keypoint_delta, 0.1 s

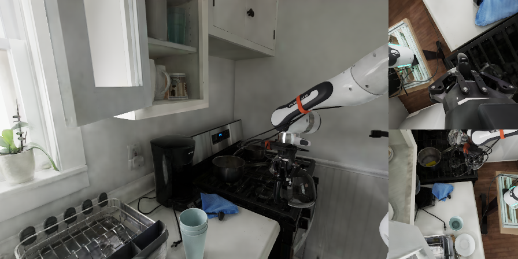R 391 424 767, -12 97 -22, -37 16 92, 26. Camera 566, 0 22 97, 100 2 0

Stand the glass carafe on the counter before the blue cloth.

R500504495484504528503495482
